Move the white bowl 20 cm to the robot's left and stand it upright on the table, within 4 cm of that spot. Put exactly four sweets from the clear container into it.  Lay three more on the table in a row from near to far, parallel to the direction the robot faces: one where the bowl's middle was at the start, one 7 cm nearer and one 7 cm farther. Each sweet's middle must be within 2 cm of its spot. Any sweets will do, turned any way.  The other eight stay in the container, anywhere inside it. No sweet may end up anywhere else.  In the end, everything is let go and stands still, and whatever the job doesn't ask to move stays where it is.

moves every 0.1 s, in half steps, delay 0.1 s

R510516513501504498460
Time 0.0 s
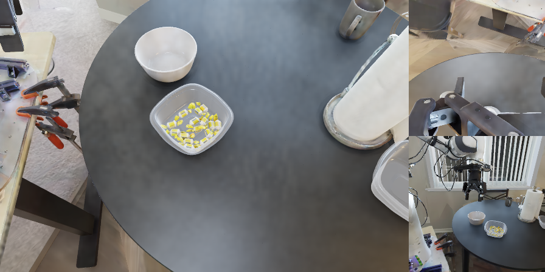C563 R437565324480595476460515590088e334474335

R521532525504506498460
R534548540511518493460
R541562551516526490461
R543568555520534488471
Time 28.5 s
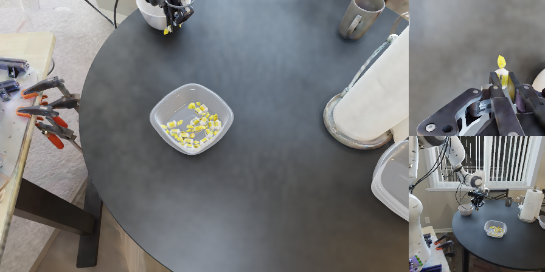C563 R481617393493600504437492578015e395484354

R484494587499500492490
R485496588499500494490
R488498588499500494490
R490502589
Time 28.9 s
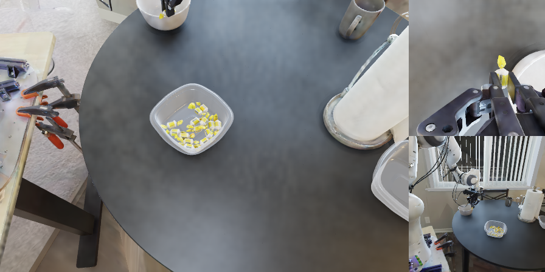C563 R477615406496600503437495577015e393484358

R491504591498500496490
R491508591
R490508592498502496490
R488516591
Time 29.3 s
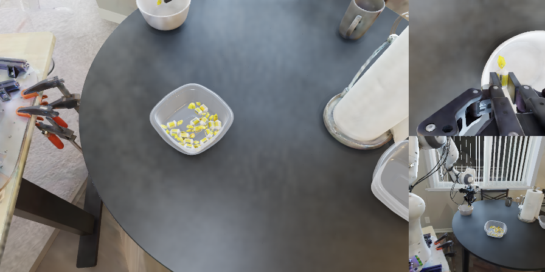C563 R475615419498600502437497577015e393486362

R488522588497500497490
R488542578
R492558568496500499490
R498576547
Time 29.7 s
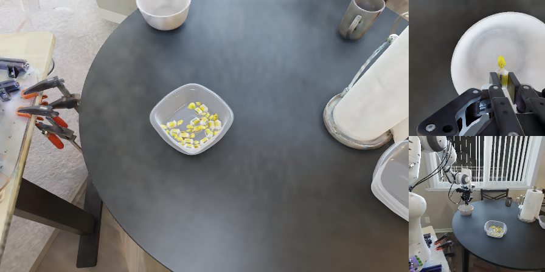C563 R472618431499600500437499578015e395489368

R505586532
R509568520
R511562514
R511552512
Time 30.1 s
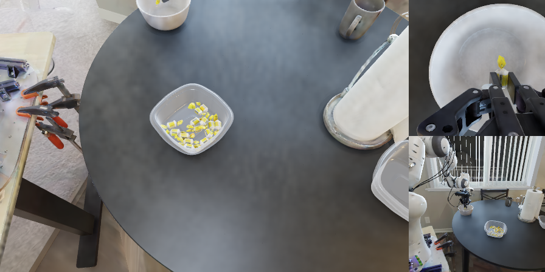C563 R471628435498600498437500578015e399495373

R508542512
R507540511
R507536511
R505532509
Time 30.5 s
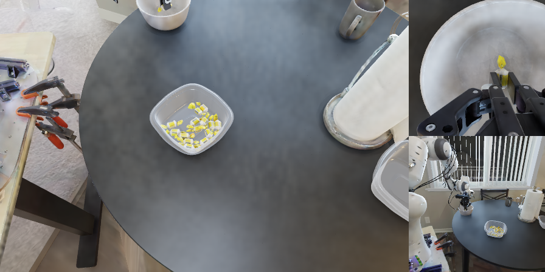C563 R472635435498600498437501578015e401498375

R505528509
R505526509
R505524509
R505524509
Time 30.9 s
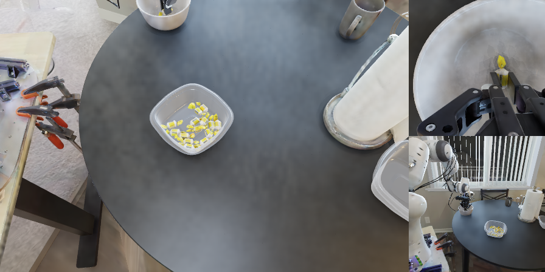C563 R472638435498600498437501578015e402500376

R505522509
R505518509
R505512509
R505508509
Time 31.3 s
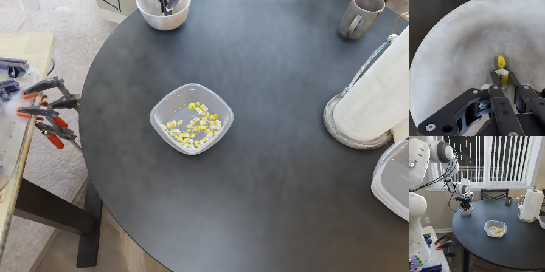C563 R472641435498600498437501578015e403501377

R505504509
R505504509
R502504507
R501504506
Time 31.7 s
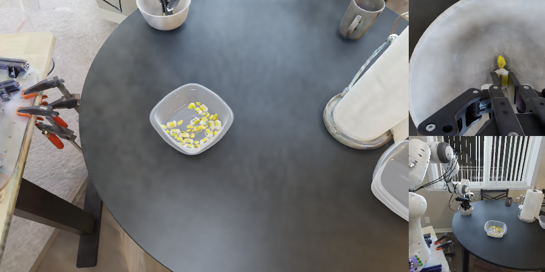C563 R472641436499600499437501578015e404502377

R499502504
R500500500
hold
hold
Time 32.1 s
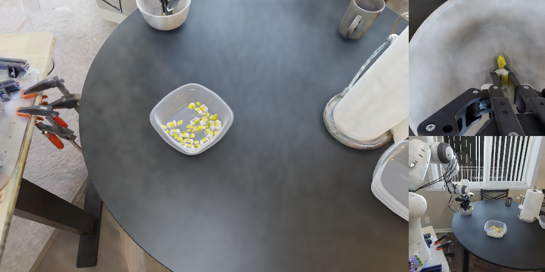C563 R472642437500600499437500578015e404502377

hold
hold
hold
hold
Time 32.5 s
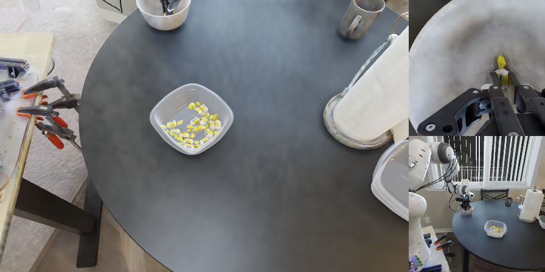C563 R473642436500600500437500578015e404502376

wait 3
R498498499500500500514
R498496499500500500507
R498476499500500500507
R498458499
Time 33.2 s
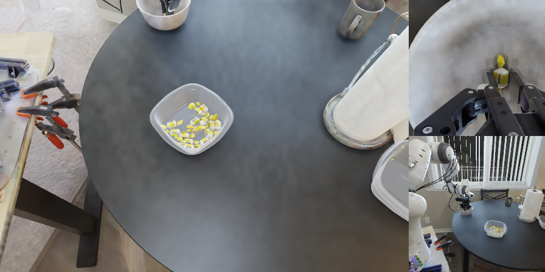C563 R473641436500600500437500578022e404502376

R498412499
R494374495
R492366475497502503500
R490372456497504503500
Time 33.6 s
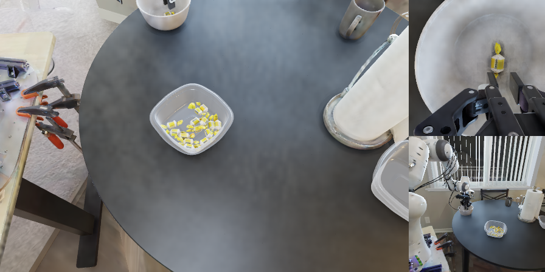C563 R475632438501600501437500578022e402498374

R490406430497506503500
R486438409496506505500
R485466395498506506500
R486480391498504506500
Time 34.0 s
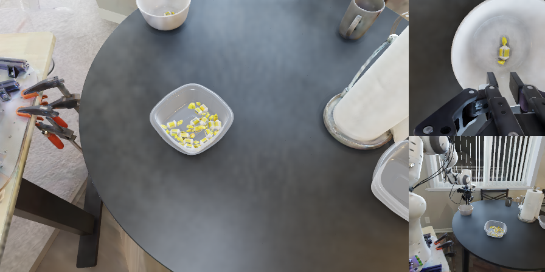C563 R477618431502600501440501580022e397490368

R487488389499504504500
R487490392499504504500
R489492396
R491492400502504501500
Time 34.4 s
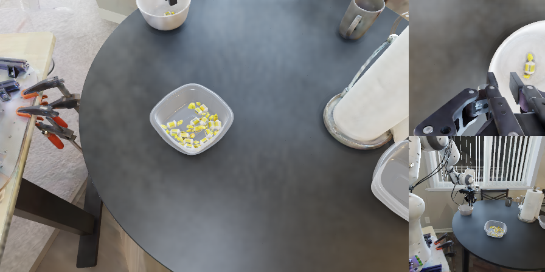C563 R479617416500600498442502582022e395487362

R492492401504506501500
R494492403504506501500
R493492404504506501500
R494492405504506501500
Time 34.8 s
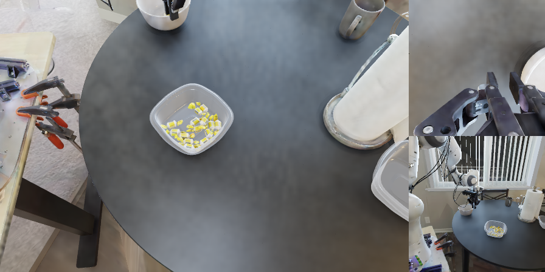C563 R480617402500600497445502583022e394485357

R493492407506506499500
R494492408506504499500
R494492408506504499500
R494492408506506499500
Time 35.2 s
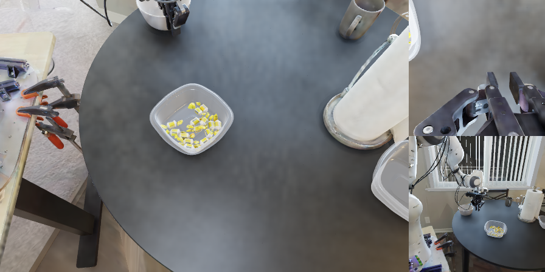C563 R482617388500600497447502585022e393483353

R494492408506506499500
R496492409506506499500
R496492409506506499500
R496492412506506499500
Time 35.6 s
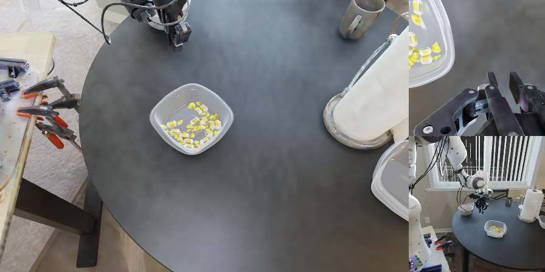C563 R484617373500600497450502587022e393482349

R496492412506506499500
R496494412506506499500
R499494412506506499500
R498494413506504499500
